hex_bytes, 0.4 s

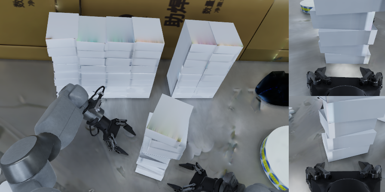R 262 979 388, -68 59 44, 55 0 84, 89. L 97 971 493, 78 58 -23, -29 1 -96, 89. Camera 1010, 12 79 60, 99 -15 0

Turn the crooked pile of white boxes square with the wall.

8C68089E28008008000008CE7FC9B37FF8097FE000
